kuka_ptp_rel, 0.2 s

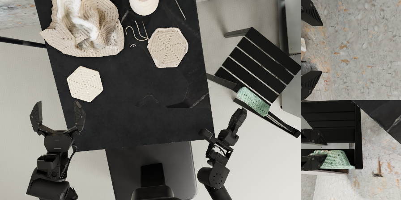R joints 50 -21 6 -135 59 62 1, 262 -475 41, 65 -64 -41, 29 -28 91, 24. L joints -3 28 17 -152 50 56 19, 507 229 399, 99 -16 -1, -16 -99 -3, 108. Camera 610 -58 1194, -20 0 -98, -15 -99 3

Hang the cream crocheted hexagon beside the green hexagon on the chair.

R: PTP_REL {A1 2.32, A2 0.61, A3 1.44, A4 -2.24, A5 1.77, A6 0.57, A7 -0.77}
R: GRIP(32.7)
